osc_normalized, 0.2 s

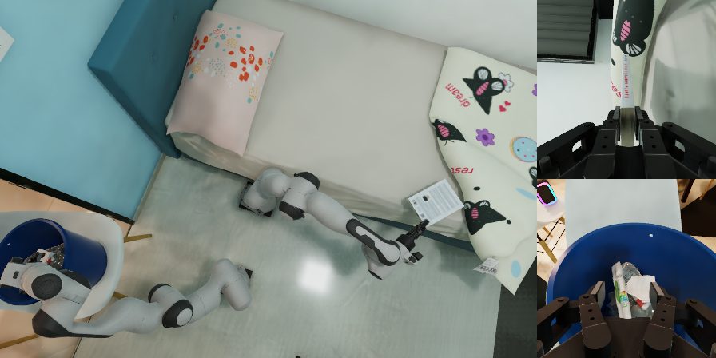R -649 -395 569, -70 -7 -71, -9 100 -1, 51. L 746 266 295, 49 87 -2, 0 -2 -100, 14. Camera 151 -154 1742, -9 27 -96, 95 31 0

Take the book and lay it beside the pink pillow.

[0.000, 0.000, 0.000, 0.000, 0.000, 0.000, -0.19, -0.097, -0.125, 0.073, -0.002, 0.003, -0.210, 0.99]
